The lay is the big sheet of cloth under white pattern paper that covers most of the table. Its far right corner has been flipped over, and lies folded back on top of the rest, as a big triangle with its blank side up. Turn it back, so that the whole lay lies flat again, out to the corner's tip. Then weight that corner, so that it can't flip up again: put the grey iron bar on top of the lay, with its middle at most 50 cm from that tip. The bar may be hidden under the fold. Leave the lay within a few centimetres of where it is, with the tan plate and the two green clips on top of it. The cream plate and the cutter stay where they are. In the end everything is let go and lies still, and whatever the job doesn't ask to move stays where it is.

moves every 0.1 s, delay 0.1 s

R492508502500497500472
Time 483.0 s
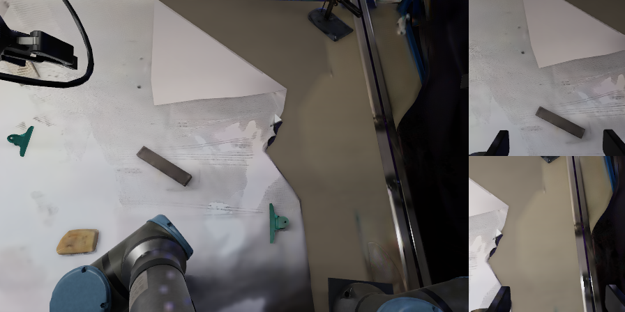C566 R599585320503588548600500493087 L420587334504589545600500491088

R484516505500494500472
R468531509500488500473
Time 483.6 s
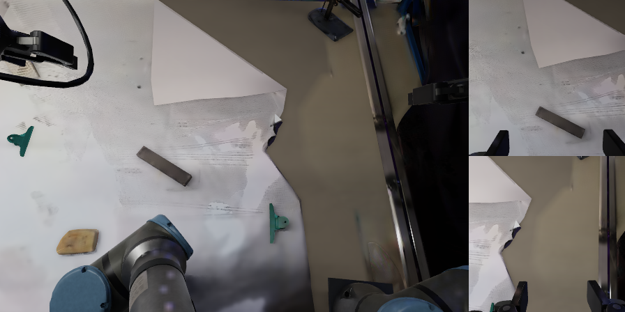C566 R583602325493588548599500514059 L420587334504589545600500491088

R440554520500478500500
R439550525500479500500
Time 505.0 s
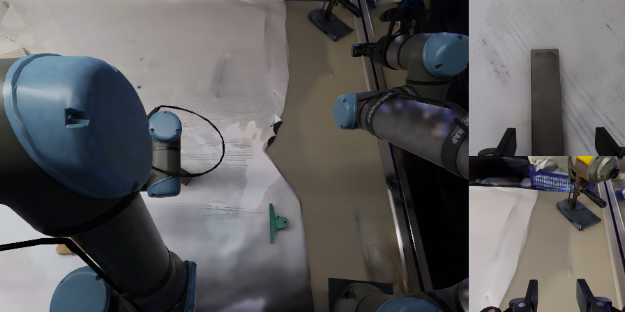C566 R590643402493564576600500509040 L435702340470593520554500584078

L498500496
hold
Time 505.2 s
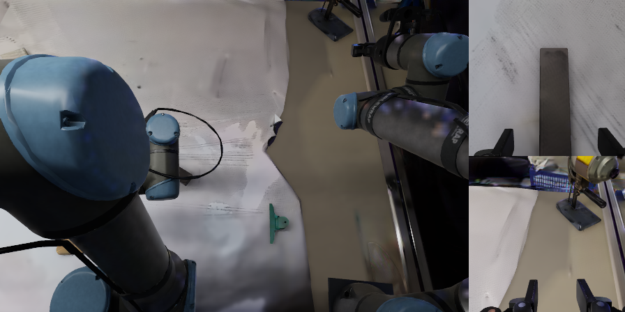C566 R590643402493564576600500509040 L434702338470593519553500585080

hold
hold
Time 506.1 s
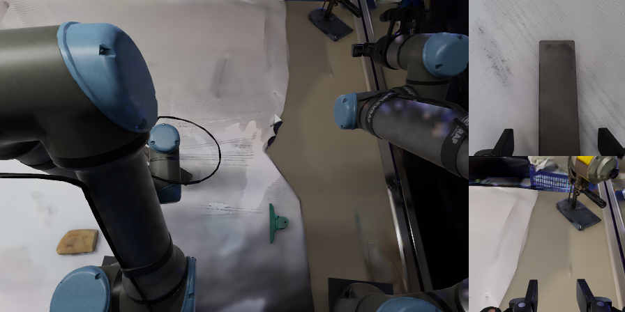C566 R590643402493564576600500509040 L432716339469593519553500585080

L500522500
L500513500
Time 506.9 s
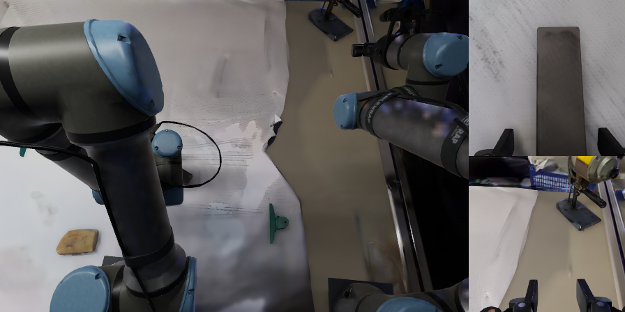C566 R590643402493564576600500509040 L432723339470593519553500585072

L500499500500500500460
L500499499500500500460
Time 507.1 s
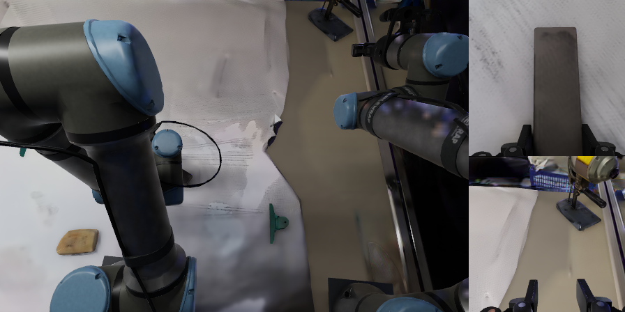C566 R590643402493564576600500509040 L432722339470593519553500585048

L500500499500500500460
L500500499500500500460
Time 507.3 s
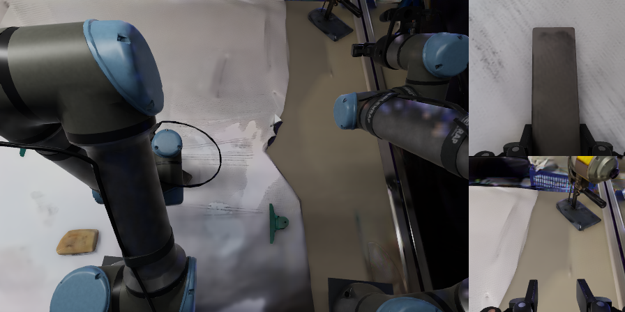C566 R590643402493564576600500509040 L432722339470593519553500585046

L500500500500500500460
hold
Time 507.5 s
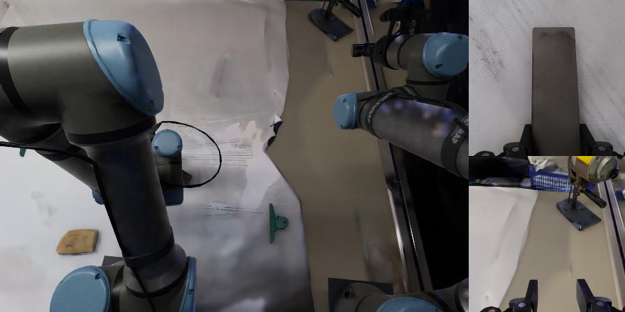C566 R590643402493564576600500509040 L432722339470593519553500585046

L500490500
L500480500
L500462502
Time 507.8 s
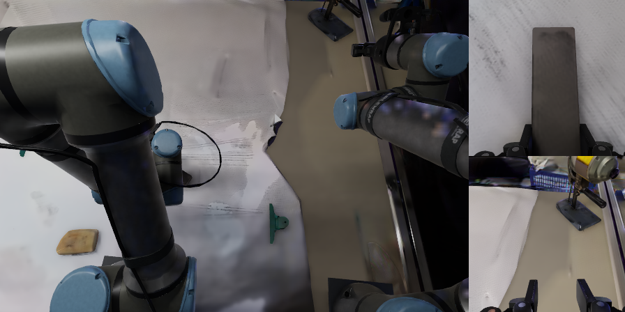C566 R590643402493564576600500509040 L432721339470593518553500585046

L500453503
L509450517501504500490
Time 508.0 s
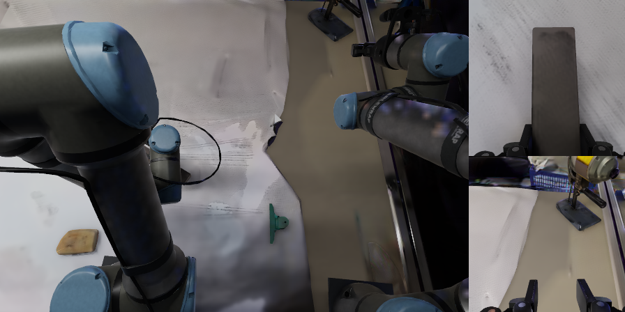C566 R590643402493564576600500509040 L432714339470594518553501585046

L518455529501509500490
L532472550501515500490
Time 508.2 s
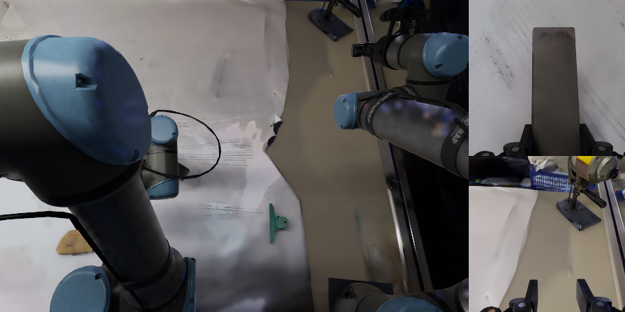C566 R590643402493564576600500509040 L433705341470594519555501583046

L538487558501518500490
L544499565500520500490
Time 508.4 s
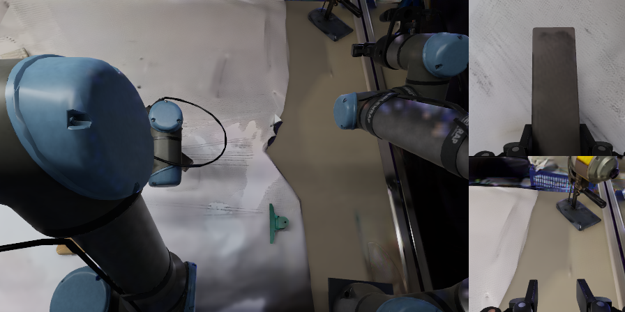C566 R590643402493564576600500509040 L439700350472593522563500578046

L543500563500520500490
L544500564500520500490
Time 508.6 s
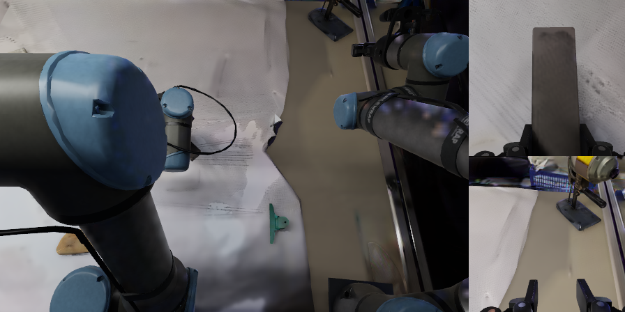C566 R590643402493564576600500509040 L447700362475593525572500569046

L544500563501520499490
L544501563500520499490
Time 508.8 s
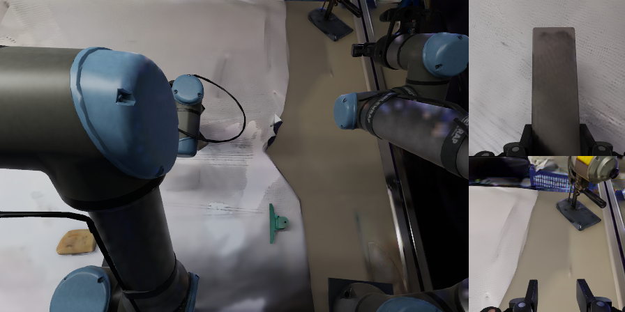C566 R590643402493564576600500509040 L455700373479594528581500559046

L544501563500520500490
L544500564500520500490
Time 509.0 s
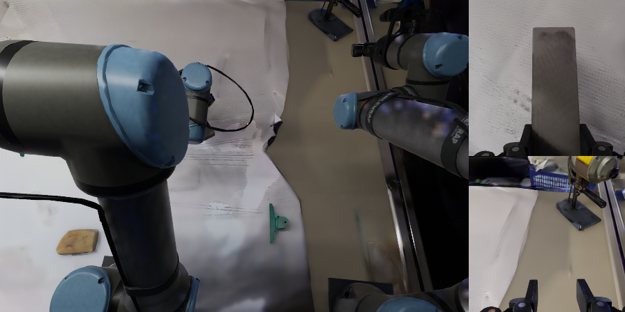C566 R590643402493564576600500509040 L463701385483594531588500548046

L544500563501520500490
L544500564501520500490
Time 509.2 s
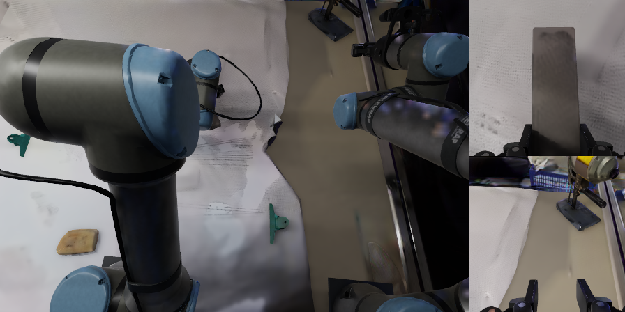C566 R590643402493564576600500509040 L471701396487594532593500537046

L544501563501520500490
L544500563500520500490
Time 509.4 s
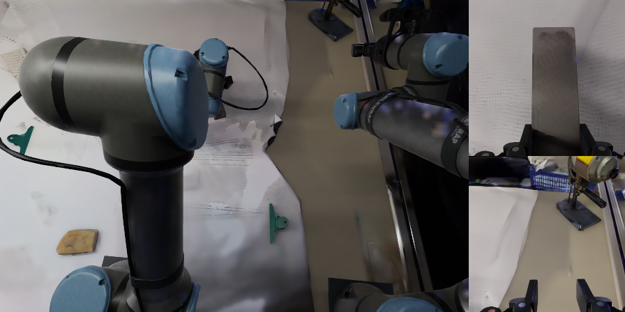C566 R590643402493564576600500509040 L479701408491594534597500525046

L544500563500520499490
L545500563500521500490
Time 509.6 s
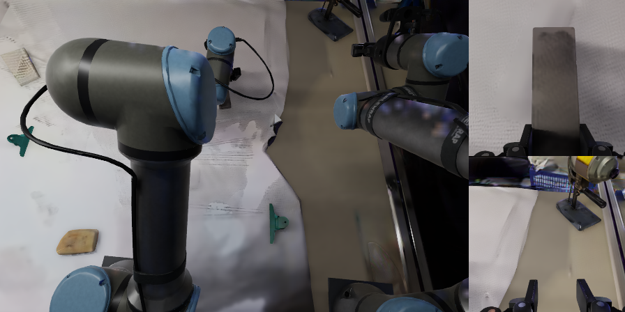C566 R590643402493564576600500509040 L487701419496594535599500512046

L545500563501521500490
L545500563501520500490
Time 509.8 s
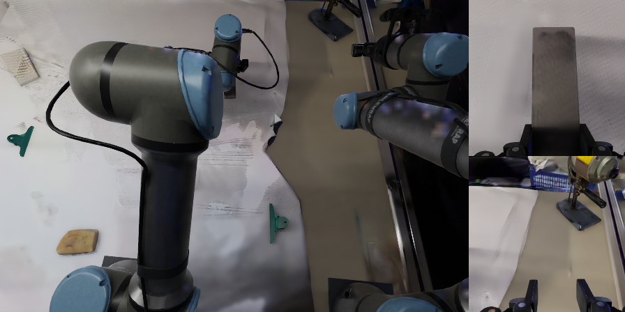C566 R590643402493564576600500509040 L495702431500594535600500499046

L544500563501520499490
L544502562500520499490
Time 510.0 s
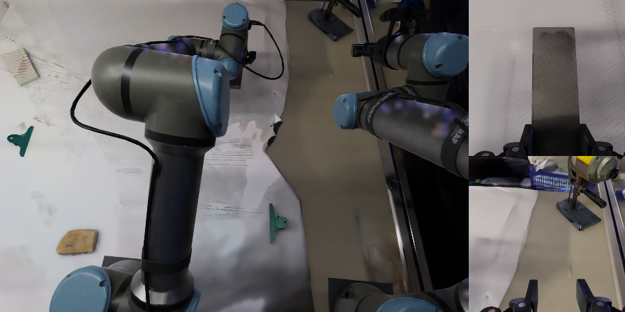C566 R590643402493564576600500509040 L503702442505594535599500486046

L544503561500520500490
L535516548500514500490
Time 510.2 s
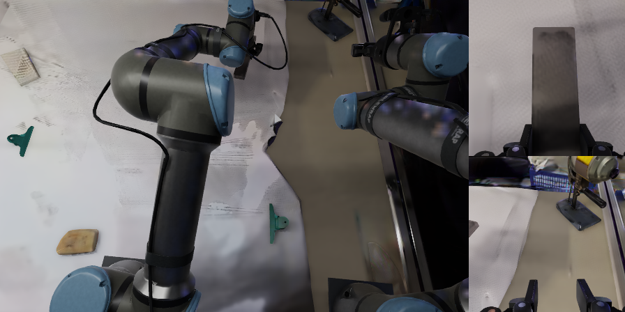C566 R590643402493564576600500509040 L510702454510594534596500473046

L527528537501509500490
L516538521500504499490
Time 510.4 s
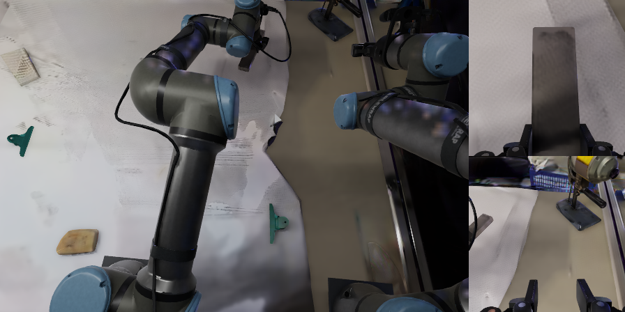C566 R590643402493564576600500509040 L517705462512594533594500465046

L512537515
L507531507
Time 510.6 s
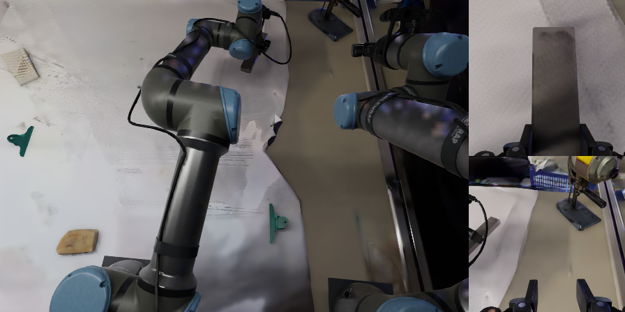C566 R590643402493564576600500509040 L519713466514594532593499463046

L505523506
L504513503
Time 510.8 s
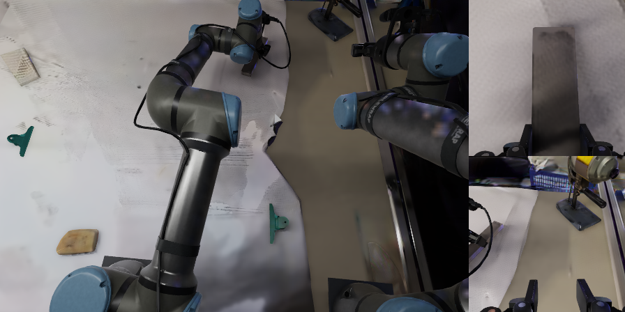C566 R590643402493564576600500509040 L520719467514594532593499463046

L502509502
L502503501
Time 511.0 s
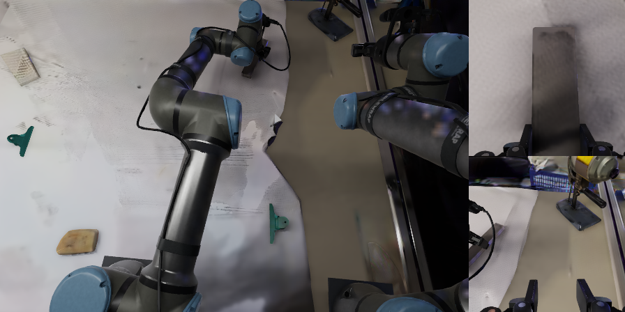C566 R590643402493564576600500509040 L520721467514594532593499463046

L502501501
L502497502
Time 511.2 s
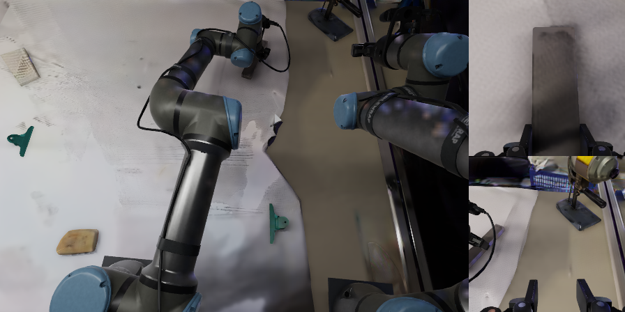C566 R590643402493564576600500509040 L520723467514594532593499463046

L502497502
L502497502
L502498501
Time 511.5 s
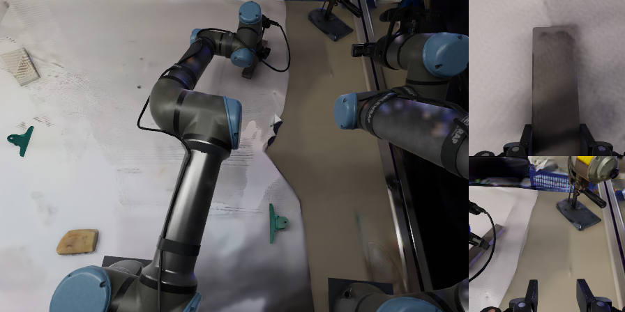C566 R590643402493564576600500509040 L520722468514594532593499462046

hold
hold
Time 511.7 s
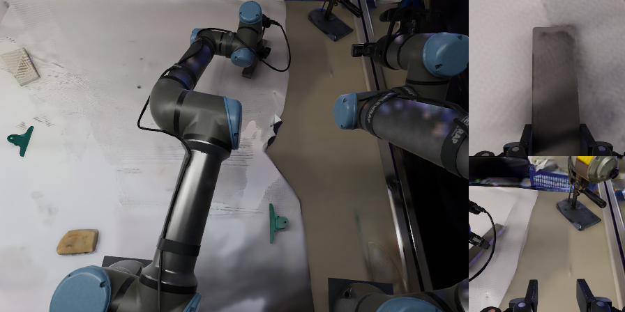C566 R590643402493564576600500509040 L521722468514594532593499462046

hold
hold
L500500500500500500535
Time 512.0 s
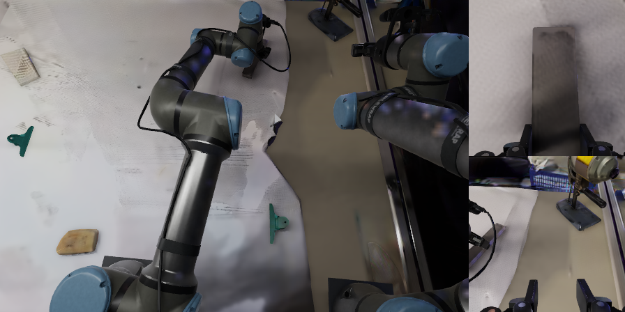C566 R590643402493564576600500509040 L521722468514594533593499462046

L500500500500500500535
L499491498500500500535
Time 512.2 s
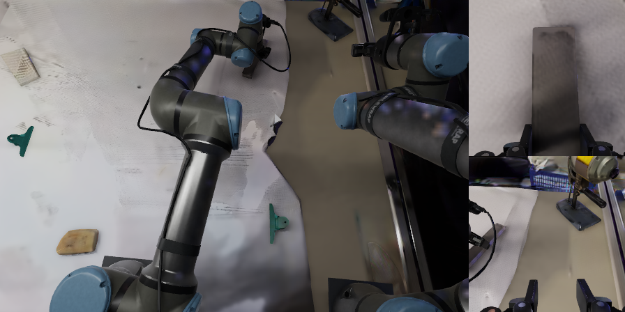C566 R590643402493564576600500509040 L521722468514593533593499462049

L498484495500500501527
L495468489500500501515
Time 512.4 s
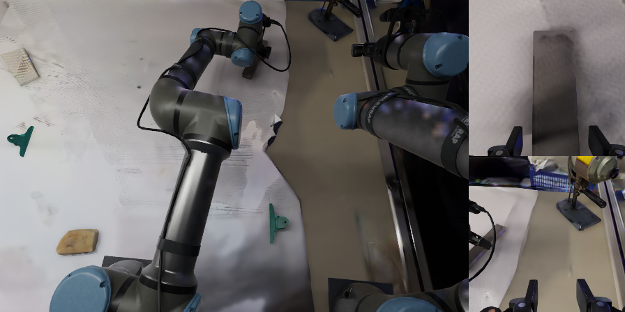C566 R590643402493564576600500509040 L521720467514593533593499462072

L493460484
L488453471
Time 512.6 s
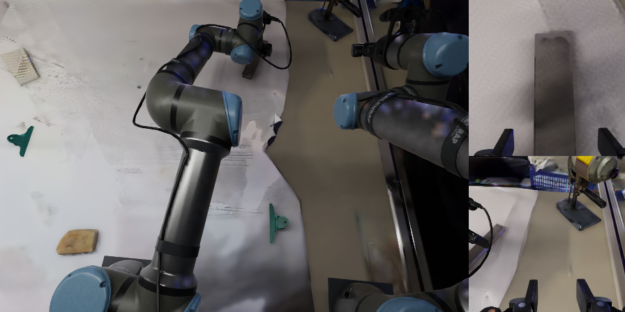C566 R590643402493564576600500509040 L520715465514594533593500462080

L484454464
L483457462
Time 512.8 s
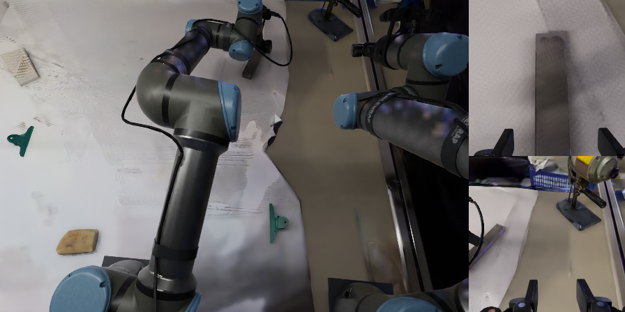C566 R590643402493564576600500509040 L518706460513594533593500462080

L486461467
L489472475
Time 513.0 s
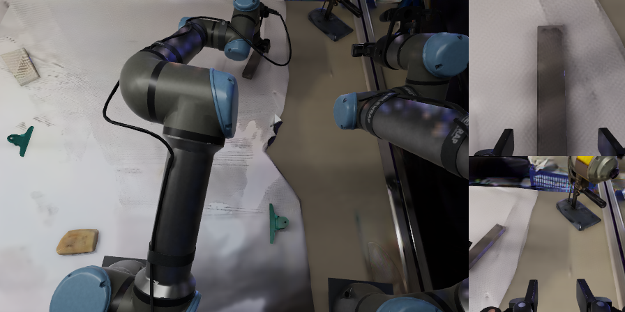C566 R590643402493564576600500509040 L515698453513594533593500462080

L492480482
L495491491
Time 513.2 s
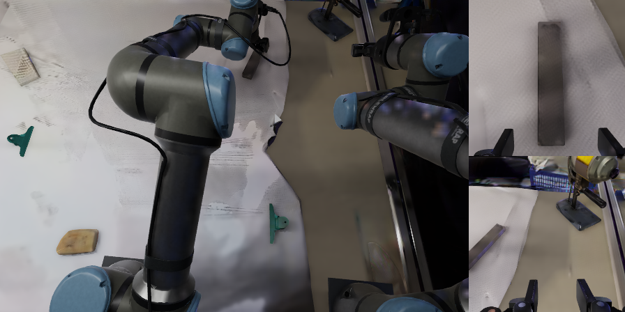C566 R590643402493564576600500509040 L514693448513593533593500462080

L497496496
hold
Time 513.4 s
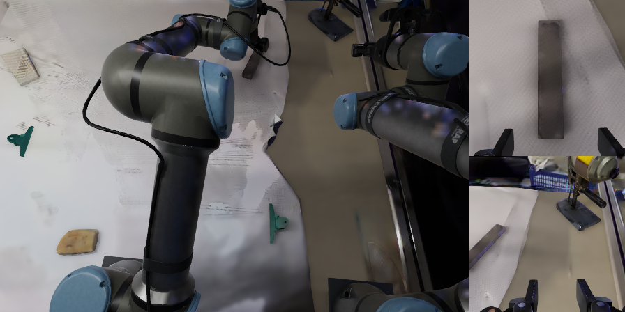C566 R590643402493564576600500509040 L513692447513593533593500462080

hold
hold
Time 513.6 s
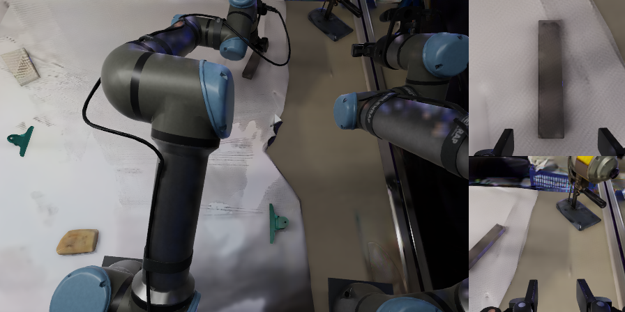C566 R590643402493564576600500509040 L513692447513593533593500462080

hold
hold
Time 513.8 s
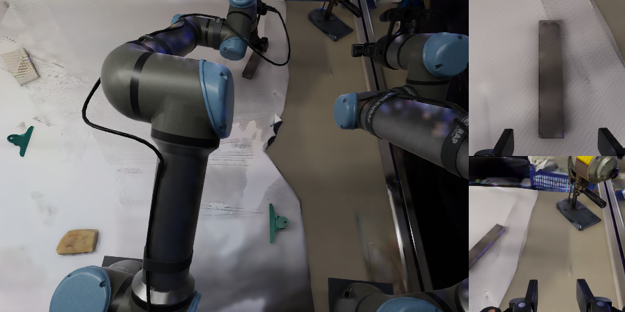C566 R590643402493564576600500509040 L513692447513593533593500462080

hold
hold
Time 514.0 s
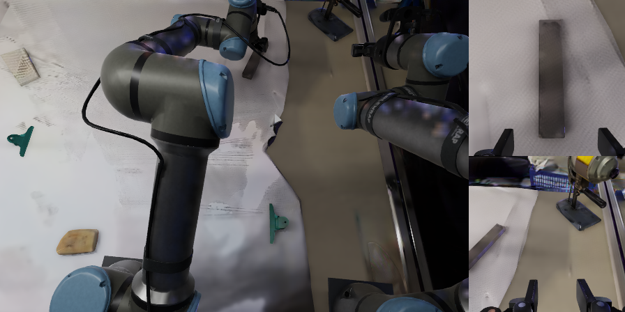C566 R590643402493564576600500509040 L513692447513594533593500462080

hold
hold
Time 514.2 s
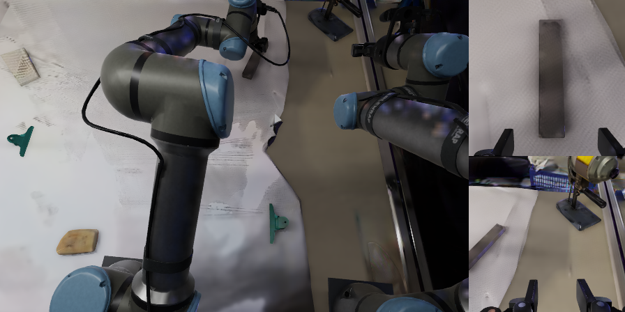C566 R590643402493564576600500509040 L513692447513594533593500462080

hold
hold
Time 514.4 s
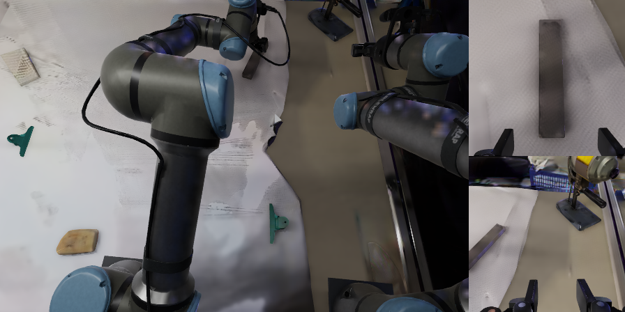C566 R590643402493564576600500509040 L513692447513594533593500462080

hold
hold
